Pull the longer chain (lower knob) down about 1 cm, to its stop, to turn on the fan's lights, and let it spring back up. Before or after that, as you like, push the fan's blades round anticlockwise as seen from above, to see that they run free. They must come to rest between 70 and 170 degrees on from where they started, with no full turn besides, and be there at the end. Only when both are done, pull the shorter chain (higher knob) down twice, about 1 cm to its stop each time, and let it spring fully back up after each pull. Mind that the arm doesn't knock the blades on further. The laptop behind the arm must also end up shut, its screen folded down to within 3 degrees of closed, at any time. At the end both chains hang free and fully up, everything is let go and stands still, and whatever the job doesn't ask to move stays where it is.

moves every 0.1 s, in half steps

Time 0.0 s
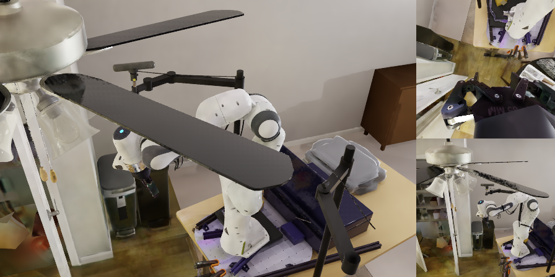C536 R444789558518596519557506418088e549704566

R495480488495500507495
R489462475489500513495
R477420450481502526484
R472384427470502537488
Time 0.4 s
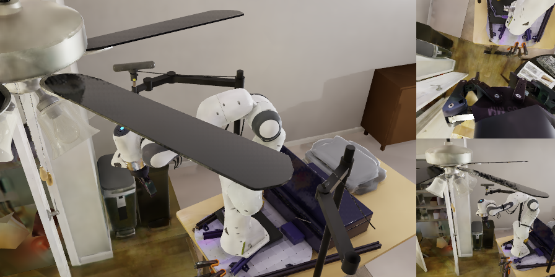C536 R441785555513598515556505418077e550704566

R474350408463504548476
R479332398460504555486
R490324392458506559475
R498326390458508559487
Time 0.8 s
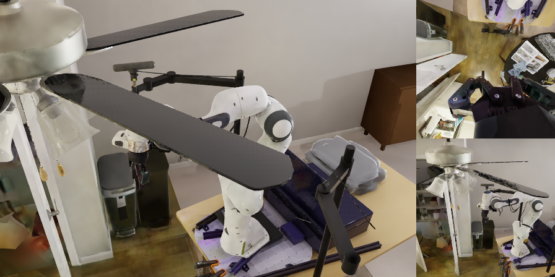C536 R435762541486599497554505416051e561708571

R508330388458508559475
R514332390458508557486
R523334393458508557474
R531336394458508557486
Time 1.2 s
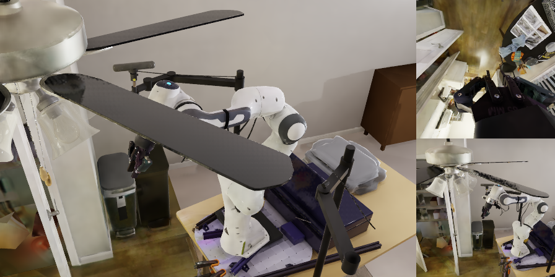C536 R435736524457588479551504414026e572715575

R541340399458506557475
R552344402458506557486
R563346409458502555483
R569346414455496553493
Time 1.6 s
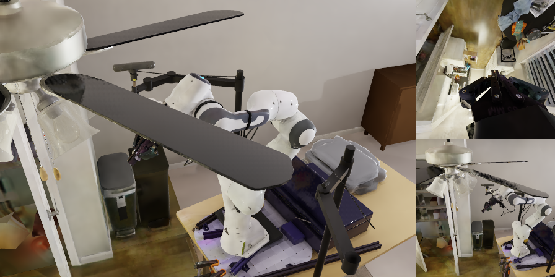C536 R440710509433565465548502413004e580721578

R578346421453490551494
R583346427451484549500
R591348434447478546500
R596348439446476544500
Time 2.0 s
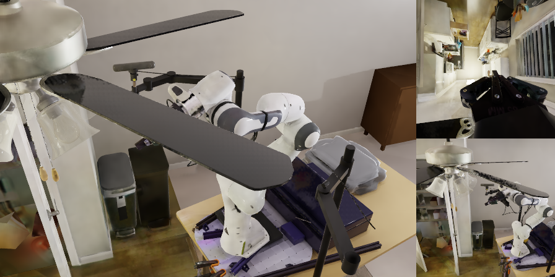C536 R450685497423535447556497417000e584727584

R603350447444474540500
R606350454442472538500
R611350462442472536500
R611352470441470534500
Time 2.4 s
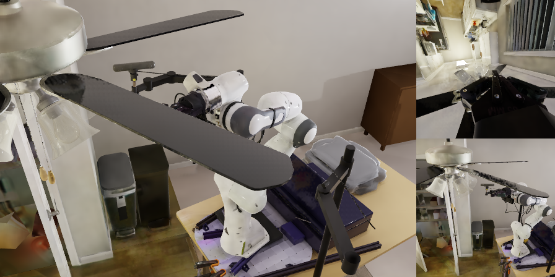C536 R464660489427500431568489428000e582729592

R615352482441468530500
R616352490441468528500
R608360496442468524500
R599364500446468522500
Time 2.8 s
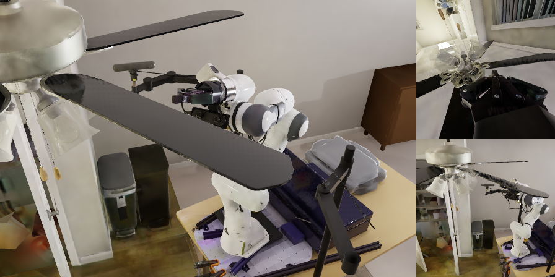C536 R481639489441467426581483443000e574729600

R574388496455474515500
R551406492465478510500
R523438489478486502500
R503460492486492500500
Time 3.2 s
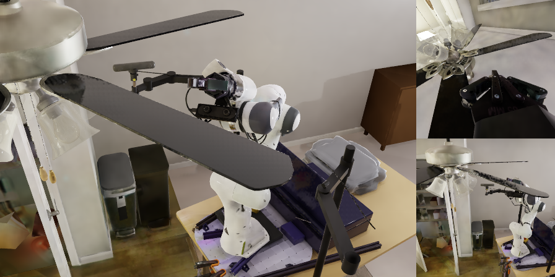C536 R491628488452452427587482455000e566727604

R493474495492496497500
R492480499492498497500
R492484499494498497500
R492484501494498497500
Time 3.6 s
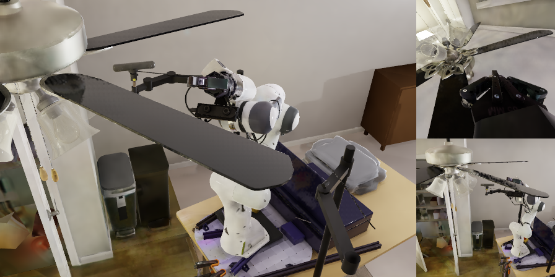C536 R490626488452451427587481455000e565725603

R494486499
R496490496
R498494496
hold
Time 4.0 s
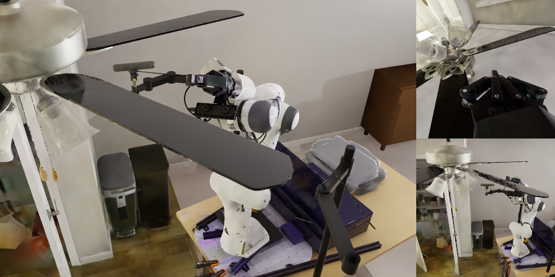C536 R490625488452450428587479456000e565724602

hold
hold
R502502504
R502502502
R502502502
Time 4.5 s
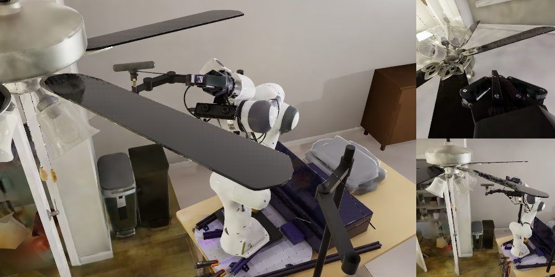C536 R490625488452450428588479456000e564724602

R502502504
R502502504
R502502504
R502502504
R502502504
R502502504
R502502504
R502502504
R502502504
R502502504
R494480503496502502500
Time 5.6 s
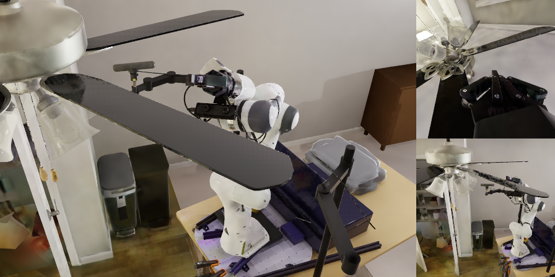C536 R490625488452450428588479456000e564724602

R486458503494504505500
R476426503491508507500
R463400496487512511500
R450382487485514514500
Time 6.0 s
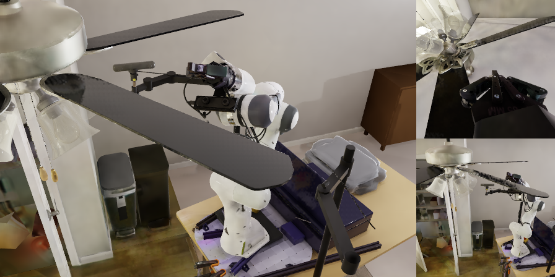C536 R490618491453446431588479457000e564723601

R440374480485518514500
R435392491489522513500
R438412507491526511500
R446442522495528511500
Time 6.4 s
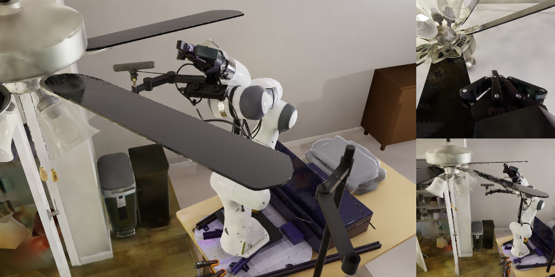C536 R483603493450439439585479452000e561715591

R457464533499528508500
R466480536501526506500
R472488537502524504500
R474494537504524504500
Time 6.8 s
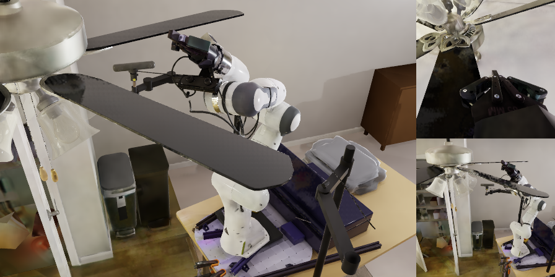C536 R478599500445437446580479443000e563714587

R474496541504526504500
R473500547504528502500
R471502551506530501500
R466502558506532501500
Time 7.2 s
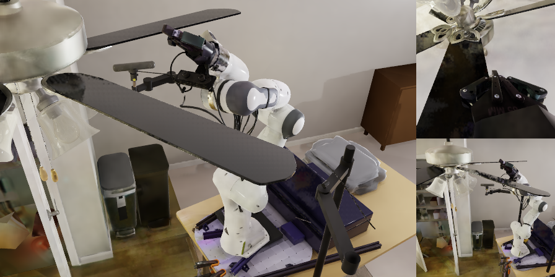C536 R473599507439436452573480434000e567715583

R463502566504534500500
R457502571504536500500
R452502574504538500500
R446502574504540500500
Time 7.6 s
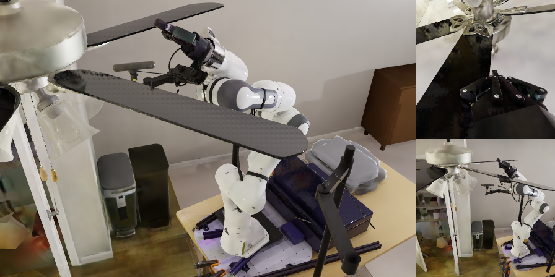C536 R467598518433436463561480424000e572715578

R439502571506538499500
R433502568504538500500
R424502562504536498500
R412502560504534498500
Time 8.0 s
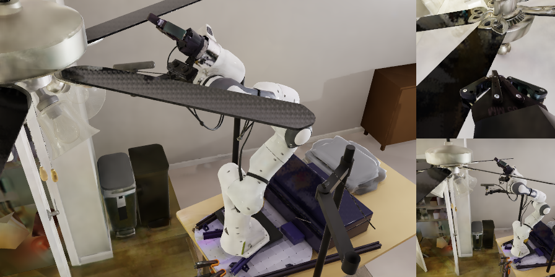C536 R460599529427437474548480414000e574715571

R406498558504534498500
R401494557502532500500
R401488557502530502500
R399486553502528504500
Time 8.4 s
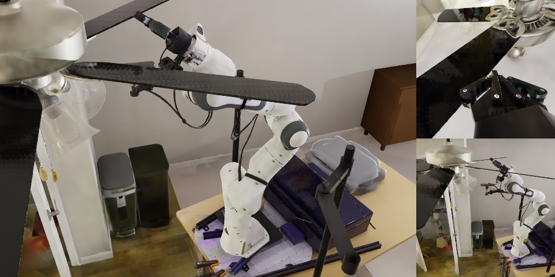C536 R450600537423438484536480409000e571712566

R397486553502528504500
R395486549502526504500
R394484546502524502500
R394484542502522502500
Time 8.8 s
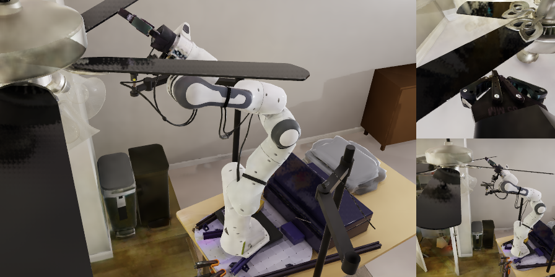C536 R437600544422438492526479406000e563708562

R394482540504520504500
R392484540504518504500
R389486538504516504500
R410534522510514495500
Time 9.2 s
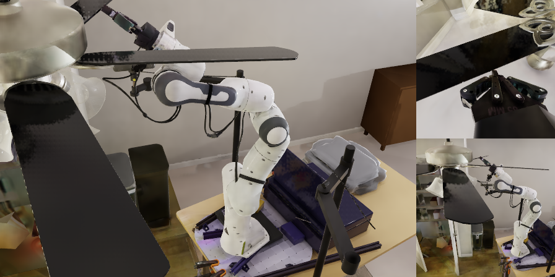C536 R424601551421439498519478404000e554705560

R432580507512512485500
R457630493515508474514
R479668488519508468500
R495694472520504462506
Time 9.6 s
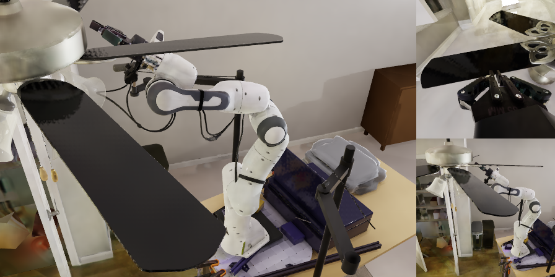C536 R415613552416446498515480403013e553704560

R507706457520502458494
R510700425522496457504
R510690402520492460508
R505664377518486466517
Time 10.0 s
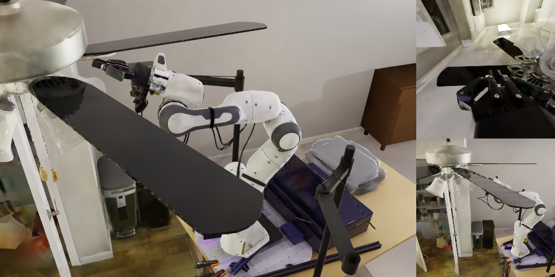C536 R414642539407466490515487402017e566709559

R499644361519482470508
R494624352517480474519
R490612346516478476510
R489606340514476478519
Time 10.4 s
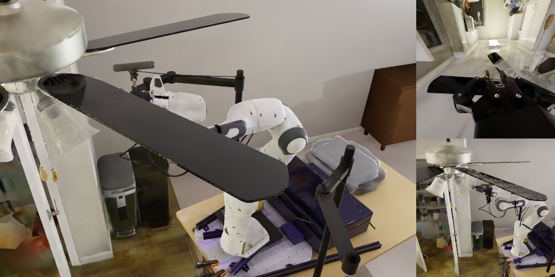C536 R414660516405479477525494403035e569710557

R485602339512476479510
R478602335512476479519
R470602334512476479510
R465596343512476481517
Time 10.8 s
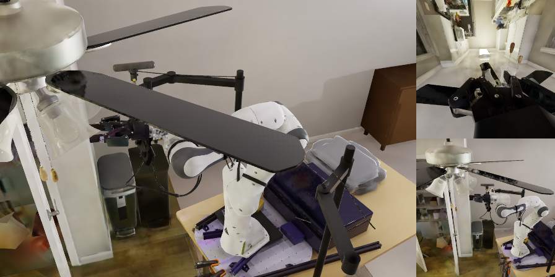C536 R414675491407490464537498407055e567709555

R464588351512478481508
R465566381508482485511
R468546405507486489500
R472524441503492492500
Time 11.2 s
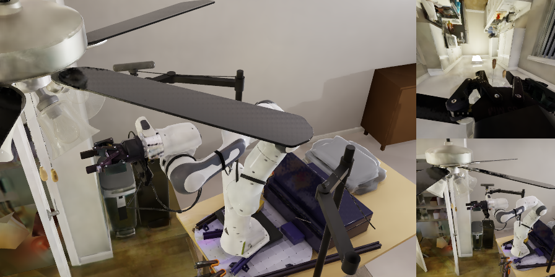C536 R413686475411498455545500411066e561707553

R474510467502496496500
R478502482
R481500488
R481500490
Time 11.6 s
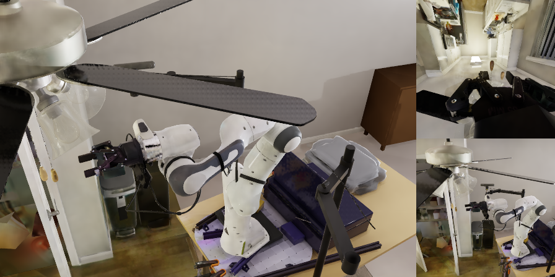C536 R412686473411499454546500411066e559706553

R481500490
R481502490
R485500492
R489500495
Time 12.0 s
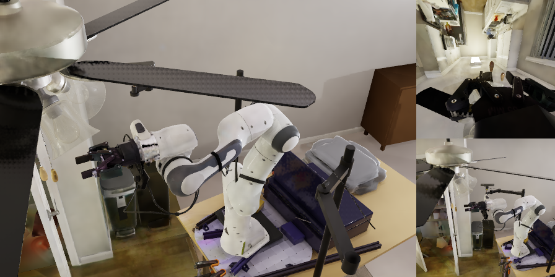C536 R410686471411500454546500411066e558706552

R494500501
hold
R504500504
R506500501
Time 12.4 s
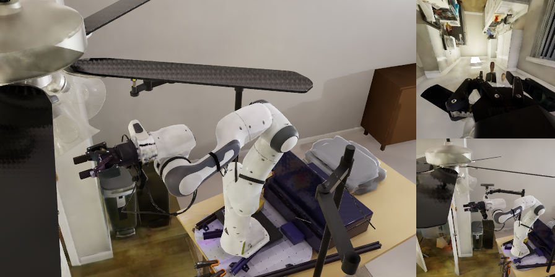C536 R409686471411500454546500411066e557705552

R506500501
R504500504
R504498504
R504498504
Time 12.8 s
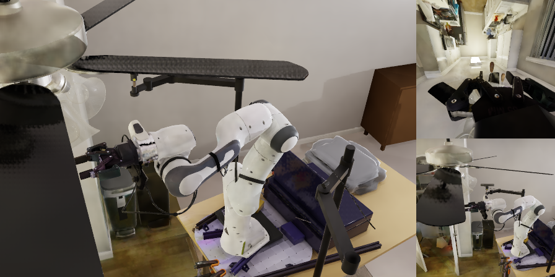C536 R409686471411500454546500411066e557705552

R504498504
R504500504
R504500504
R504500504
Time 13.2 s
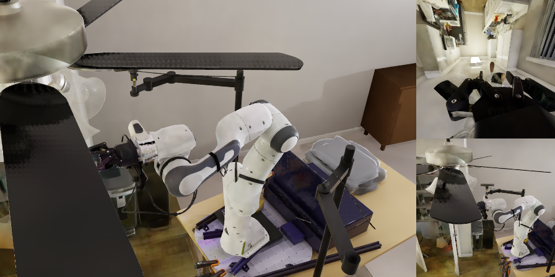C536 R409686471411500454546500411066e557705552

R504500504
R504500504
R504500504
R504500504
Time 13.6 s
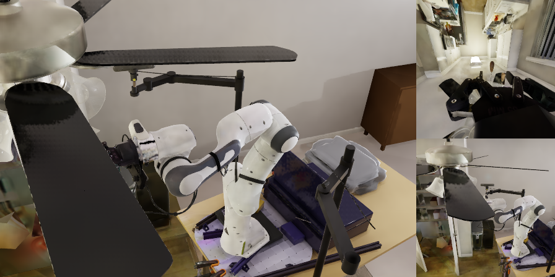C536 R409686471411500454546500411066e557705552

R502502504
R502504502
R500506502
R500506502
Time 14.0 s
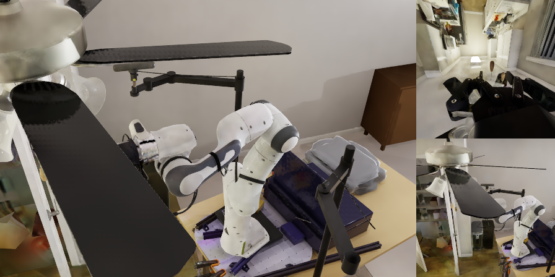C536 R410686471411499454546500411066e557706552

R500504502
hold
hold
hold
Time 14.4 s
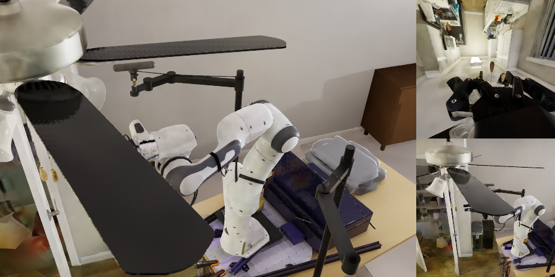C536 R410686471411500454546500411066e557706552

hold
hold
hold
hold
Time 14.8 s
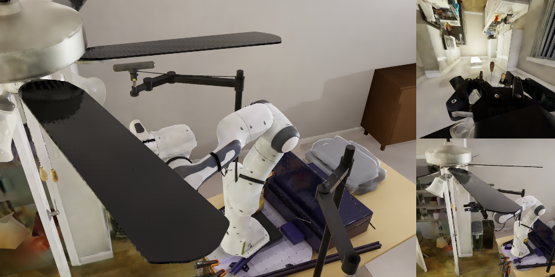C536 R410686472411500454546500411066e557706552

hold
hold
hold
hold
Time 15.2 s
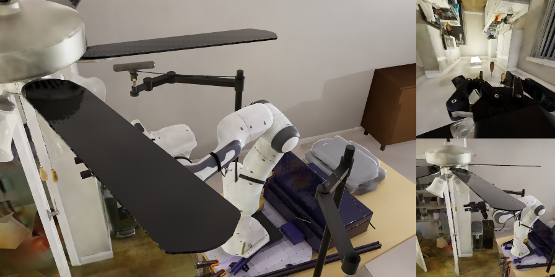C536 R410686472411500454546500411066e557706552

hold
hold
hold
hold
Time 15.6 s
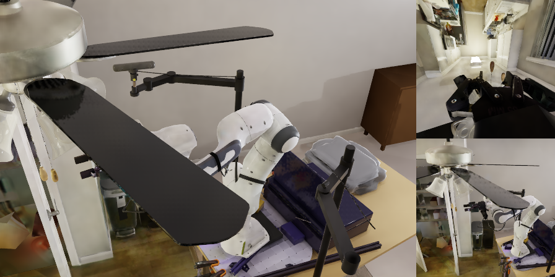C536 R410686472411500454546500411066e557706552

hold
hold
R481500488500500500491
R463498478500500500491
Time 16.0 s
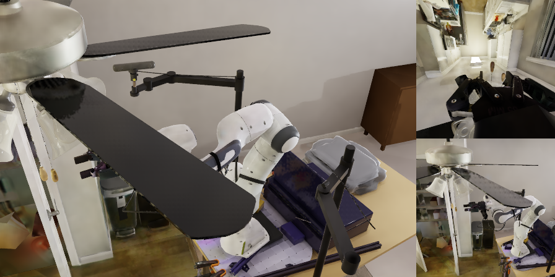C536 R409686472411500454546500411061e557705551

R440496464500500500481
R418492450500500500489
R409490443498498500485
R406488446496498500495
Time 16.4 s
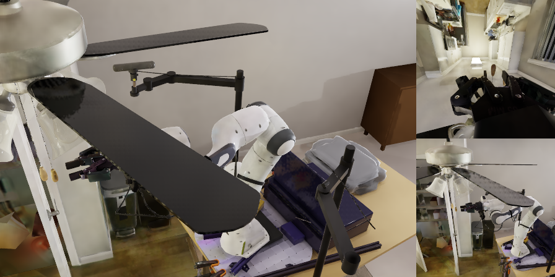C536 R404687469410501456544502410046e554705547

R416488451496496500492
R427486458494496503500
R448484465494496503493
R465484474494496503500
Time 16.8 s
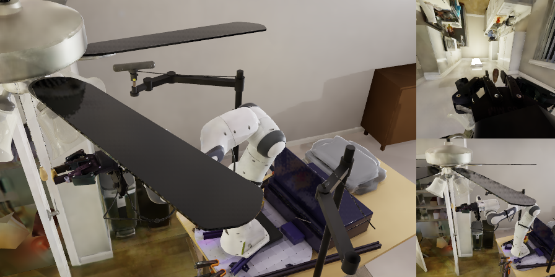C536 R395688465410502456544501410036e545704543

R478484478496496504500
R482486482496496504500
R484488484496496504466
R484490484496496502466
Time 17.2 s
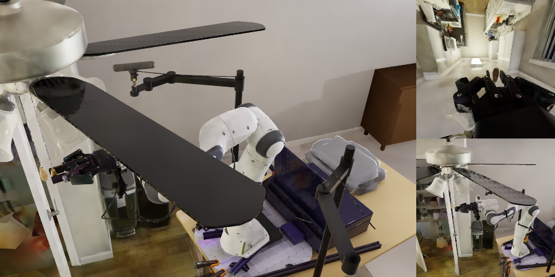C536 R394687464411502455545501411025e543703543

R484492484496498502468
R486494485498498502483
R495496492498498502484
R504496502500500502484
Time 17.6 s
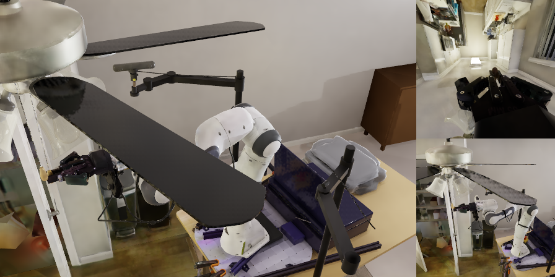C536 R392686462411501454546499411016e540703542

R509514505502500500484
R511532505
R511548505
R511560507504500498490
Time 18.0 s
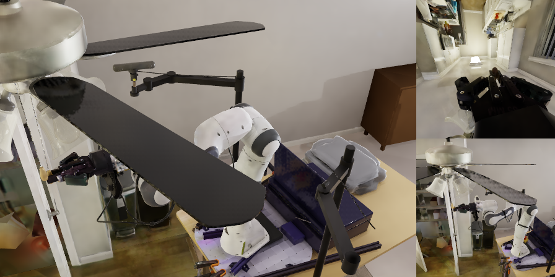C536 R392687462411499454546499411016e540703543

R511570507505500493490
R509568507507500491490
R509568507507500491490
R507568507507502491490
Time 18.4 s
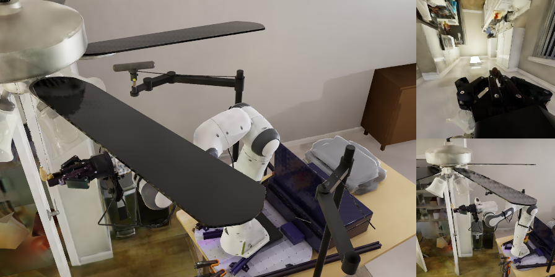C536 R393689462411498454546499411016e539703543

R507570507507502491490
R507572507507502491490
R505578508509502491490
R505584508509500489490
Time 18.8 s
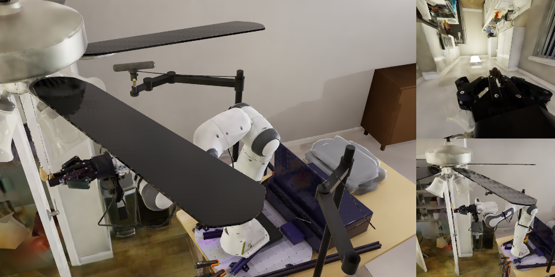C536 R393689462411497454546499411016e539703543

R505586506509500489490
R505586506509500487490
R502586504511500487490
R502586504511500487490
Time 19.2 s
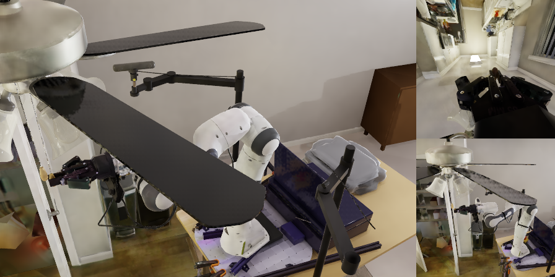C536 R393689462411496454546499411016e539703543

R502586504511500487490
R502586504511500487490
R502586504511500487490
R502586504511502487490
R502586504510502485490
R503556506511502487490
R503528506509502489490
R503500506509502491490
R503474506507502493490
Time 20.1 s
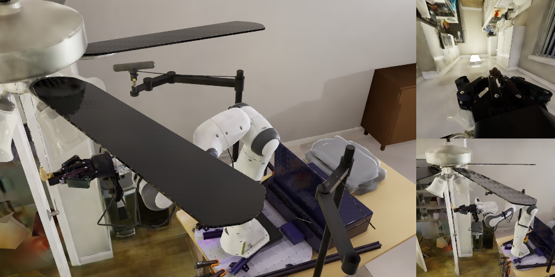C536 R393687462411496454546499411016e539703543

R505480506507502493520
R507496507507502493520
R511496509506502497520
R511498509506502497511
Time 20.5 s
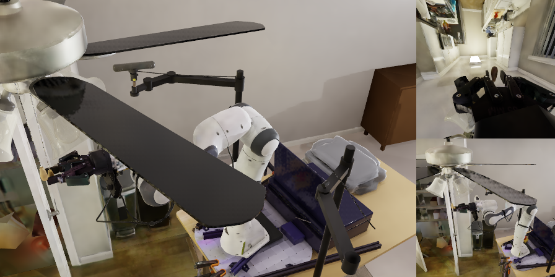C536 R392685462412498453547499412036e539703543

R526498517506502497500
R541494526506502497500
R560482532
R578476534
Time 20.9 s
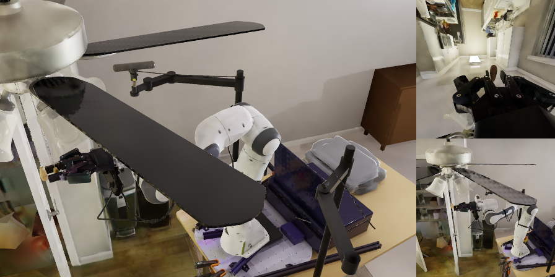C536 R394682462412498453547500412036e541703544

R582470513504504496500
R580470491504504496500
R569470470501504494500
R558468458499506494500
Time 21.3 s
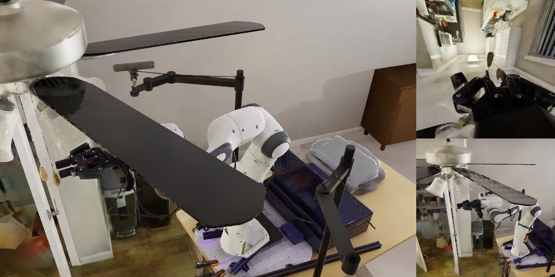C536 R404676458412498452548502412036e548704542

R524472459497506494500
R494476466497506494500
R467484477497506494500
R452490483497506494500
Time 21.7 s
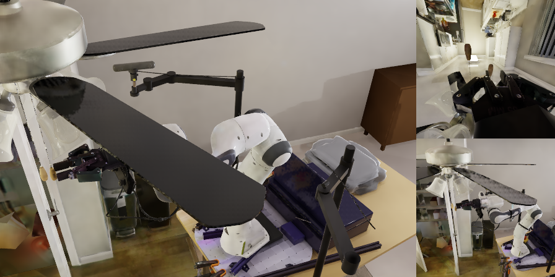C536 R404672451412499453547502412036e549706535

R448494481498504496500
R445498478
R451502479
R458502480
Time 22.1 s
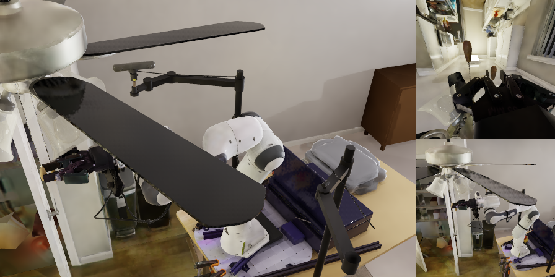C536 R397671449411499455545502411036e543706531

R472502485
R487504489
R495506492
R501510494
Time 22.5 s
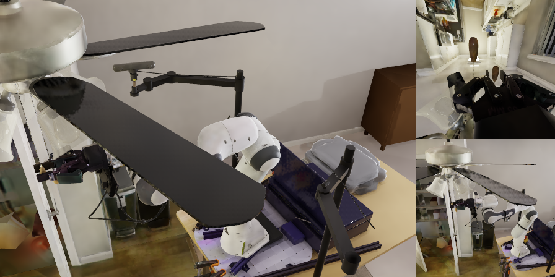C536 R394670448411498454546501411036e540706530

R501512494500500496464
R499514494500500496464
R500514496500500496466
R500512498500500496481
